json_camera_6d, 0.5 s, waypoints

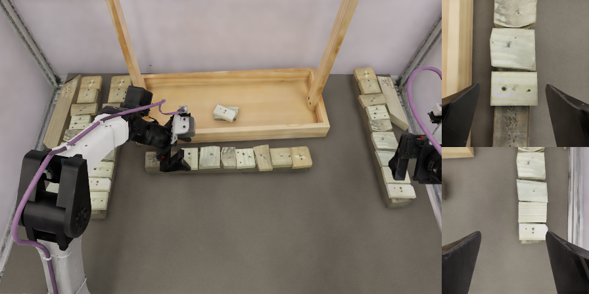R 429 34 763, 1 -33 94, 100 0 -1, 80. L -89 14 913, 82 25 51, 4 87 -49, 84. Camera 875, -1 -51 -86
{"right": {"position": [0.429, 0.034, 0.763], "rotation": [-0.001, -0.943, -0.333, 1.000, 0.002, -0.008], "gripper": 0.080}, "left": {"position": [-0.089, 0.014, 0.913], "rotation": [0.566, -0.418, -0.710, 0.037, 0.873, -0.485], "gripper": 0.084}}

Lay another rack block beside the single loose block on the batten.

{"right": {"position": [0.429, 0.035, 0.763], "rotation": [0.000, -0.946, -0.324, 1.000, 0.001, -0.004], "gripper": 0.080}, "left": {"position": [-0.075, -0.032, 0.894], "rotation": [0.570, -0.533, -0.625, 0.229, 0.834, -0.502], "gripper": 0.085}}
